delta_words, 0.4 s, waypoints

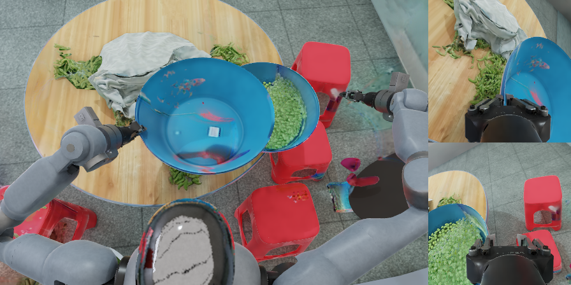R 516 999 692, -23 75 62, 95 30 -1, 45. L -199 908 490, 29 78 56, 76 -54 36, 7. Camera 1206, 2 90 44, 100 -2 0

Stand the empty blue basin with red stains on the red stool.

R right 0 open 1 L right 144 down 6 near 55 cw 5 close 7
